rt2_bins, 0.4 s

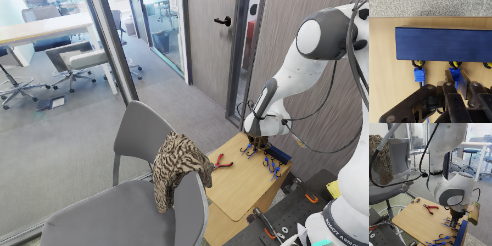R 423 -179 39, 1 3 -100, -99 -11 -1, 14. Camera 70 435 840, 65 -35 -67, -54 -83 -9

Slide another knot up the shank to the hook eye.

0 128 128 128 128 128 128 254
